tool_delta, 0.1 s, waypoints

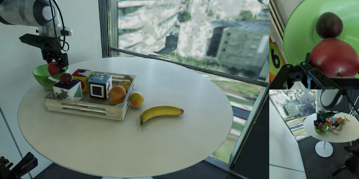R -360 331 741, -5 100 3, -87 -6 48, 75. Camera 398, 2 50 87, 100 -3 0

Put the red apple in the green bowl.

R499500500500500500512
